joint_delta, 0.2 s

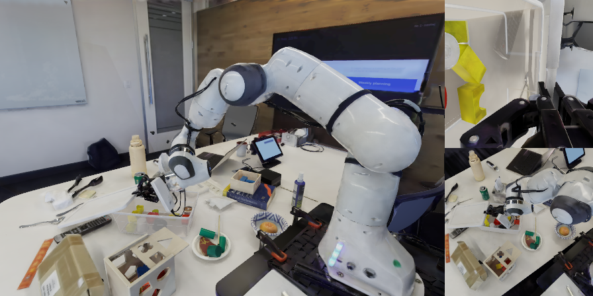R joints 14 60 -1 -89 139 140 -69, 741 258 144, 67 62 -41, 30 27 91, 10. Camera -98 560 650, 68 -65 -33, -68 -73 3

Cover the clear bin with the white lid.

R458397505345523396445491
